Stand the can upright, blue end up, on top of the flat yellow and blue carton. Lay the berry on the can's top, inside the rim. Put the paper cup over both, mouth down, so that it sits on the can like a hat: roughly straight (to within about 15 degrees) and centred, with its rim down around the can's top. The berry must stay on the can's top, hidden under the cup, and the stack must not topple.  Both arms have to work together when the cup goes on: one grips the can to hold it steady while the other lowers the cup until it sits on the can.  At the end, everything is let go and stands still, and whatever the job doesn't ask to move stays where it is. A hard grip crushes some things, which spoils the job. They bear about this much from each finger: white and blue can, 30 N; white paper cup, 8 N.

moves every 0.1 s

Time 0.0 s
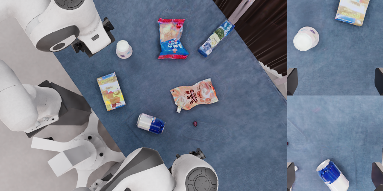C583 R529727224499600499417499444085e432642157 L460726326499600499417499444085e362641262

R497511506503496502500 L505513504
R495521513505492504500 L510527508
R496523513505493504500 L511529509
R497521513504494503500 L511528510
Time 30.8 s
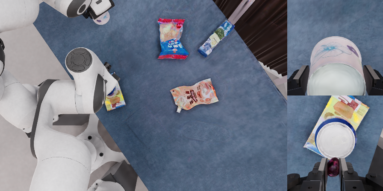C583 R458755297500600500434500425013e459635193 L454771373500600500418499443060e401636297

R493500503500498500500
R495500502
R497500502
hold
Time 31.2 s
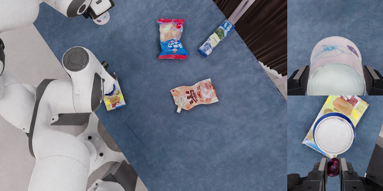C583 R457755298500600500435500424013e459635194 L454771373500600500418499443060e401636297

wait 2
R506506495
R510510492
R512512490
R508508493
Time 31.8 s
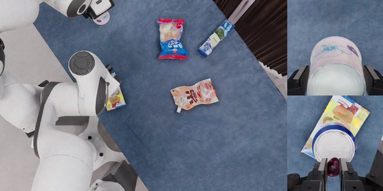C583 R460759295500600500435500424013e460635194 L454771373500600500418499443060e401636297

R504504496
R503504497
R503505498
R504507497
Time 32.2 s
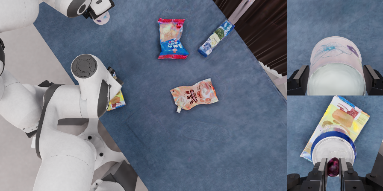C583 R461761294500600500435500424013e460635194 L454771373500600500418499443060e401636297

R504507498
R504506498
R502505499
R500504500
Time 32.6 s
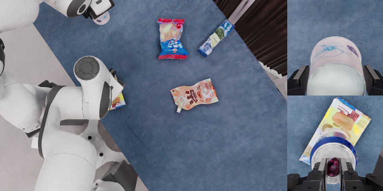C583 R462763293500600500435500424013e460635195 L454771373500600500418499443060e401636297

R500503500
hold
hold
hold
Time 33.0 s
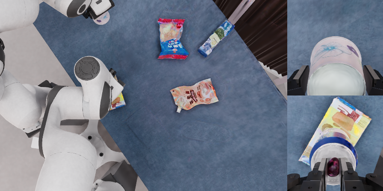C583 R462763293500600500435500424013e460635195 L454771373500600500418499443060e401636296

R500500500500500500511 L501495486
R500499500500500500511 L501490472
R500499500500500500508 L501489470
L500489471
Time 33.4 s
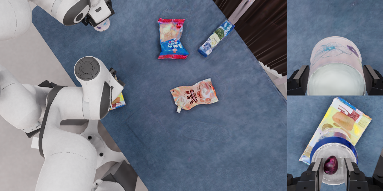C583 R462763293500600500435500424024e460635195 L454767363500600500418500443060e395634290

L500491472
L501490466
R502494499501500502500 L500487465
R503489497502500504500 L499488467
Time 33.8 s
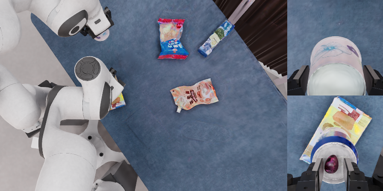C583 R463762293499600501435500424024e460635194 L455763351500600499418500443060e387634281

R504486496503500505500 L500488465
R504491494505500506540 L501488465
R504496495506500508540 L501488465
R506498495507500509540 L501488465
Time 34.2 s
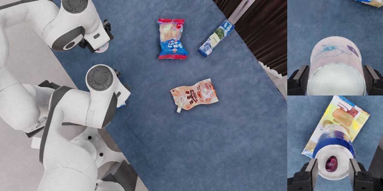C583 R465758291490599508435499424040e459634187 L455758337500600500418500443060e377635270

R506499495507500509540 L501488464
R505500494508500509540 L500488464
R506503493509500510533 L500488465
R506503494509500510524 L501488465
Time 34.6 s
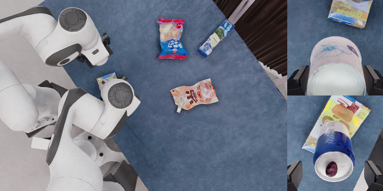C583 R467759289477595519435500424073e459634183 L455753322500600500418500443060e365640262

R506503495509499510516 L501488465
R505503496508499510507 L501489466
R505506496510500512500 L500489467
R505510496511500514500 L500490468
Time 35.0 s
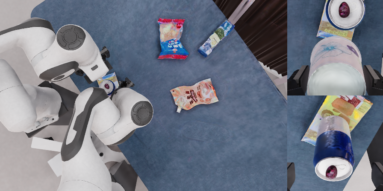C583 R469760287463587531435499424085e462634183 L455748309500600500418500443060e355645257

R504515497512500515500 L500492476
R503518499512500515500 L500495484
R501518502513500514500 L500499494
R501519502513500514500 L500500497
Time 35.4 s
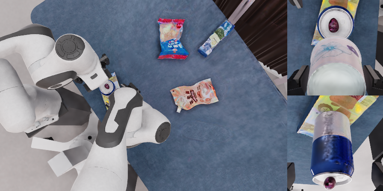C583 R470766286448573543435499424085e466634189 L455747303500600500418500443060e351648256

R502520501512500514500
R502519502512500514500
R502512502507501508500
R500510503506501507500
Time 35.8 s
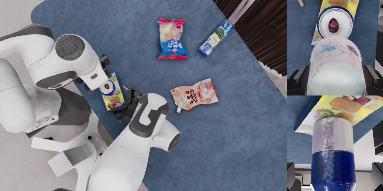C583 R470773286436555554435499424085e473639204 L455747303500600500418500443060e351648256

R497507504506500507500
R498512502507500509500
R503511501504500505500
R500505503504500504500 Le499502495
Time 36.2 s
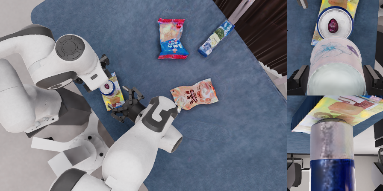C583 R470777286431544557436499423085e478642212 L455747303500600500418500443060e351648256

R498503504504500504500 Le500502495
R498508502505501505500
R501509501504501504500
R500505502503500503500
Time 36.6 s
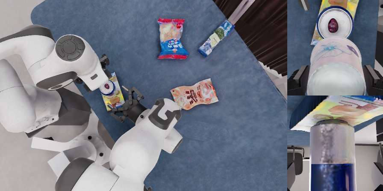C583 R469779287429537560435499424085e481646216 L455747303500600500418500443060e351648255

R499503502502500503500
R500504501
R501503500
hold
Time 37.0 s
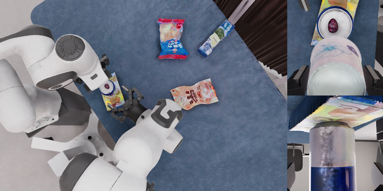C583 R469780287428534560435499424085e482647218 L455747303500600500418500443060e351648255

hold
hold
hold
R494504506
R488507510
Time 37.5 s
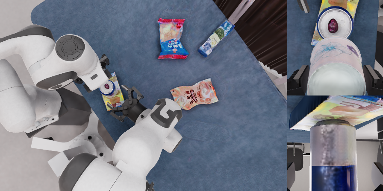C583 R468779288428534561435499424085e482647218 L455747303500600500418500443060e351648255

R489507509
R492506507
R495504506
R492505507
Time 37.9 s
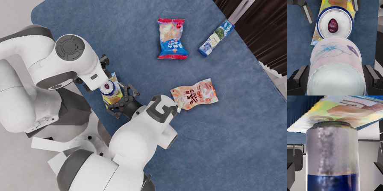C583 R464782291428534561435499424085e481648221 L455747303500600500418500443060e351648255

R493505506
R496504505
R497503504
R495504505
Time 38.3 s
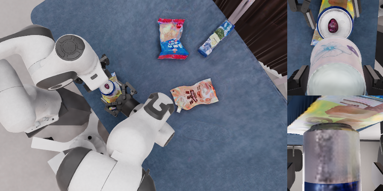C583 R461783293428534561435499424085e480649223 L455747303500600500418500443060e351648255

R496503504
R497503503
R498502502
R499502502500500500476
